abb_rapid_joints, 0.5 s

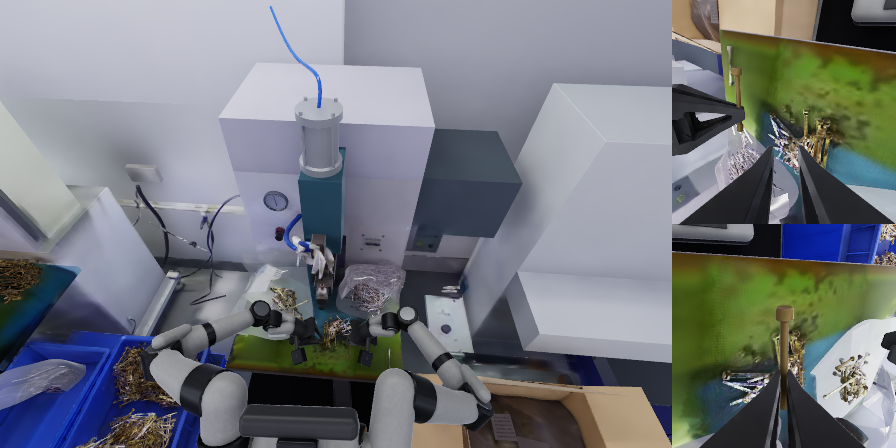R joints -16 52 -28 -111 -52 -60 -45, 368 -89 100, -1 55 -84, 3 84 55, 5. L joints -48 50 -69 -103 -48 -38 -23, 357 16 129, -1 -63 -77, -6 77 -63, 18. Camera -122 -59 1201, 69 2 -72, 3 -100 0
T_ROB_R: MoveAbsJ [-16.0,52.2,-28.1,-110.9,-51.9,-59.7,-45.3], vmax, fine, tool0;
T_ROB_R: g_MoveTo 4.7;
T_ROB_L: MoveAbsJ [-48.4,49.8,-69.3,-102.9,-48.4,-37.6,-23.3], vmax, fine, tool0;
T_ROB_L: g_MoveTo 18.5;

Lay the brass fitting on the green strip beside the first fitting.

T_ROB_R: MoveAbsJ [-21.1,59.3,-32.5,-113.8,-48.5,-56.2,-57.5], vmax, fine, tool0;
T_ROB_R: g_MoveTo 0.9;
T_ROB_L: MoveAbsJ [-49.8,54.8,-72.1,-108.1,-39.6,-22.2,-31.9], vmax, fine, tool0;
T_ROB_L: g_MoveTo 18.9;
